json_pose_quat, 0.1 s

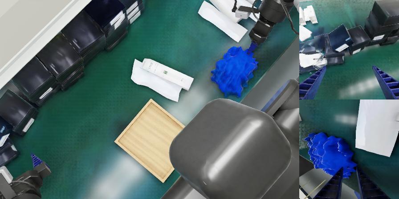R 178 -464 25, -7 51 -86, 13 -85 -52, 31. L 430 321 215, 76 -21 -62, -26 -97 1, 103. Camera 142 83 1311, 13 -14 -98, -73 -68 0
{"right": {"position": [0.178, -0.464, 0.025], "rotation": [0.268, -0.960, -0.074, 0.018], "gripper": 0.031}, "left": {"position": [0.430, 0.321, 0.215], "rotation": [0.062, 0.891, -0.116, 0.434], "gripper": 0.103}}

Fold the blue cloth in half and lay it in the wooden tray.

{"right": {"position": [0.178, -0.464, 0.020], "rotation": [0.268, -0.960, -0.074, 0.019], "gripper": 0.032}}
